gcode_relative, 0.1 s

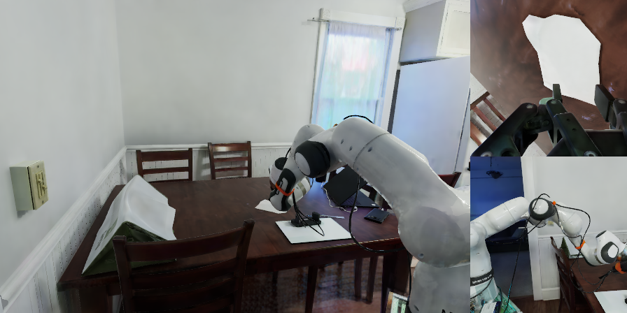R 630 -613 102, 35 -63 -69, 14 77 -63, 40. Camera 90 568 598, 55 -81 -22, -82 -57 2

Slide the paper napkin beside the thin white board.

G91 G1 X0.2 Y0.4 Z0.0 A0.0 B0.0 C0.0 S40.6
